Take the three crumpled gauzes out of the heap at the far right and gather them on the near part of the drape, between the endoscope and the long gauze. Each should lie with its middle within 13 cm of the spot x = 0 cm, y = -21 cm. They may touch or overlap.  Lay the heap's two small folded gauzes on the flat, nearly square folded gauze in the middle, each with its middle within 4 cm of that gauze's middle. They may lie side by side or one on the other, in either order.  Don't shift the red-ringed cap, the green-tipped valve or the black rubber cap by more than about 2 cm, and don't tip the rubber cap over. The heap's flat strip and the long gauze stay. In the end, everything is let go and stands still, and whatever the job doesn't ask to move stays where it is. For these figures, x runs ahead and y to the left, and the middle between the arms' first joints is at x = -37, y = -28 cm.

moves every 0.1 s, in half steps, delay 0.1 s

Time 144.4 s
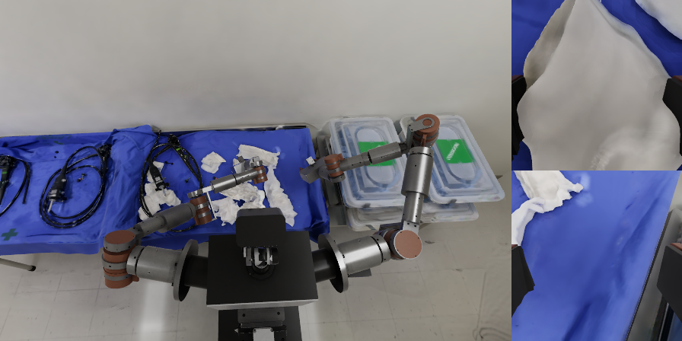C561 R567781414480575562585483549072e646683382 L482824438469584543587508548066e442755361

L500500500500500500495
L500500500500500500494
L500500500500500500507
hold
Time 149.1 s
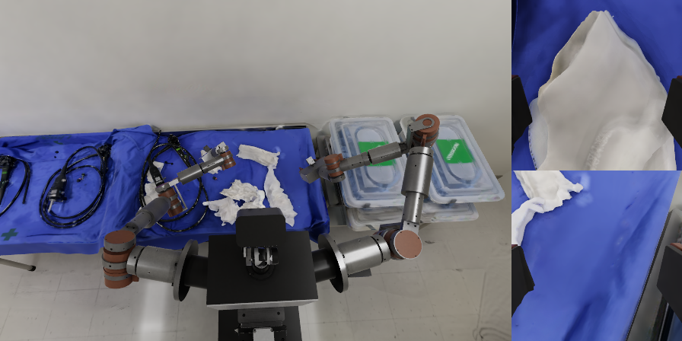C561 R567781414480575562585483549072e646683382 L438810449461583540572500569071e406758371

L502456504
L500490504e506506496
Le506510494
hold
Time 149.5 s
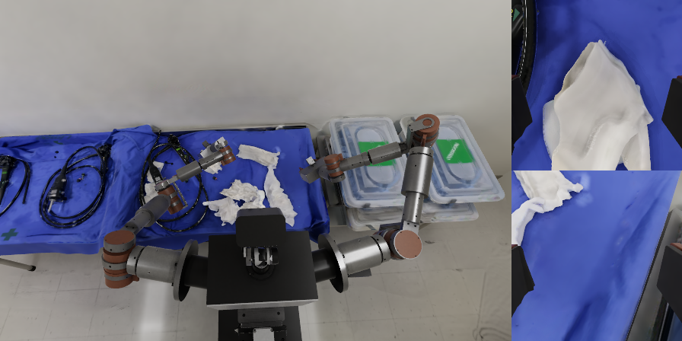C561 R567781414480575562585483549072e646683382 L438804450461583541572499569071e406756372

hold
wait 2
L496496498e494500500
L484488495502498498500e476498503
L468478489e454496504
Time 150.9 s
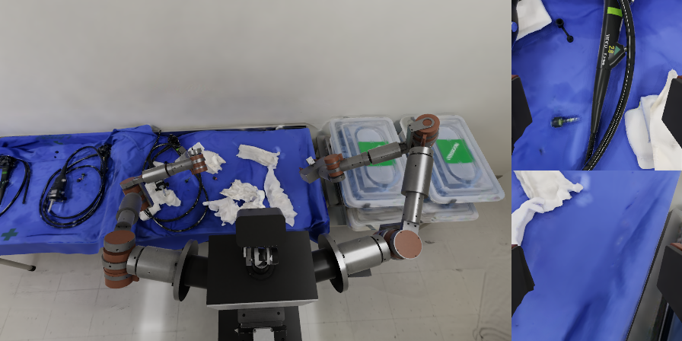C561 R567781414480575562585483549072e646683382 L411788427463583542571497570071e370749371

L454480450496502504500e447478488
L471488471e468486493
L488496489e486496495
hold
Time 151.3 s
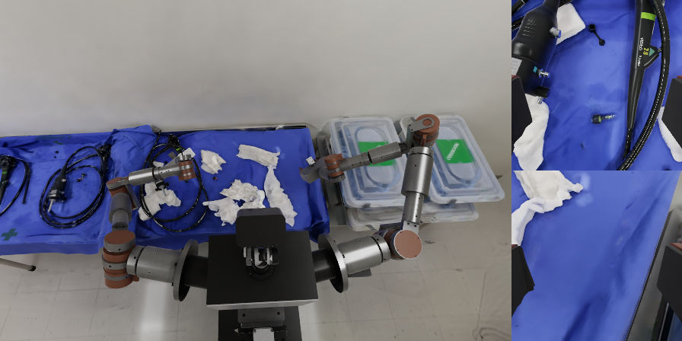C561 R567781414480575562585483549072e646683382 L404785420462583540572499570071e361745369

hold
hold
hold
hold
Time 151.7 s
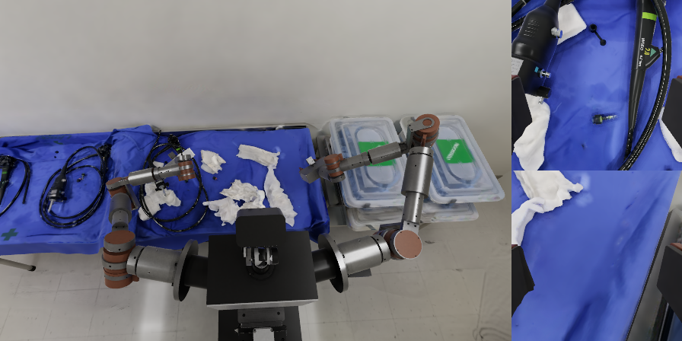C561 R567781414480575562585483549072e646683382 L404785420462583540572499570071e361745369

hold
hold
hold
hold
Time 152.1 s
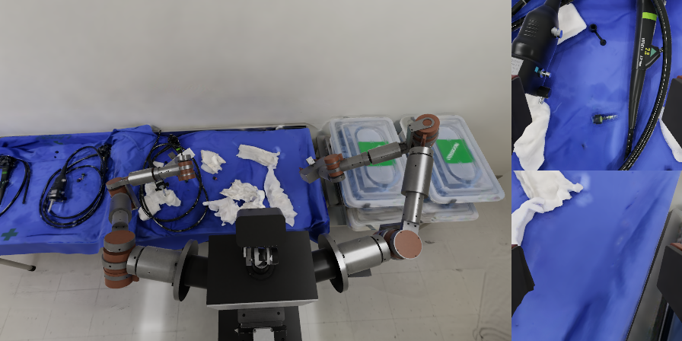C561 R567781414480575562585483549072e646683382 L404785420462583540572499570071e361745369

hold
hold
hold
hold
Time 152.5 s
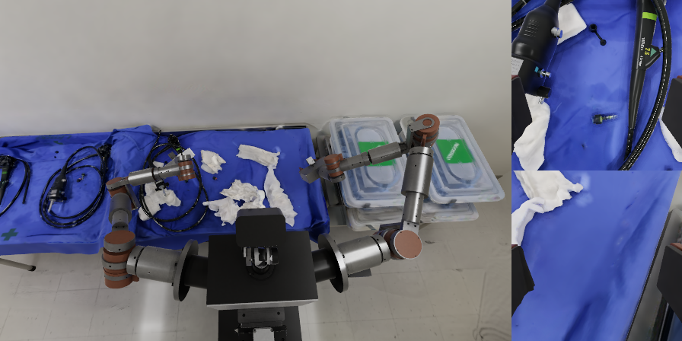C561 R567781414480575562585483549072e646683382 L404785420462583540572499570071e361745369

done
